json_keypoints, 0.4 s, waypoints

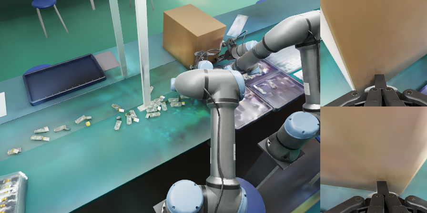R 703 -466 41, 71 13 -69, 18 -98 1, 0. L 697 -295 43, 67 -41 -62, -53 -85 0, 0. Camera -161 495 956, 56 -33 -76, -50 -87 0
{"right": {"points": [618.2, -480.7, 124.0, 701.7, -455.6, 40.8, 705.3, -475.8, 40.9]}, "left": {"points": [617.0, -245.0, 116.8, 692.1, -303.2, 42.8, 702.8, -286.0, 42.8]}}

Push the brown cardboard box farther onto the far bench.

{"right": {"points": [625.3, -480.0, 130.0, 708.7, -456.2, 46.5, 712.0, -475.9, 46.6]}, "left": {"points": [626.4, -244.2, 120.9, 701.7, -302.1, 47.0, 712.4, -284.8, 47.0]}}
